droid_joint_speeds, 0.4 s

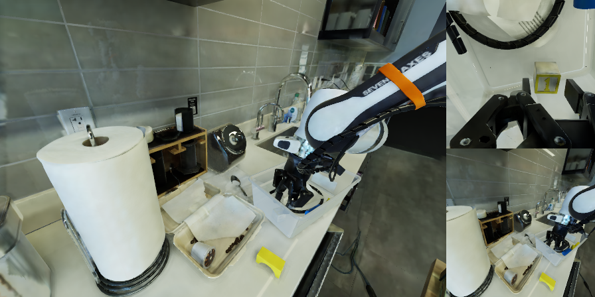R joints 34 -2 -23 -145 24 145 -82, 453 127 56, 2 27 -96, -96 27 6, 46. Camera 235 512 453, 72 -52 -46, -58 -82 3

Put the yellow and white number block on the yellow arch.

[0.03, 0.08, 0.01, 0.00, 0.10, 0.06, -0.07, 0.48]
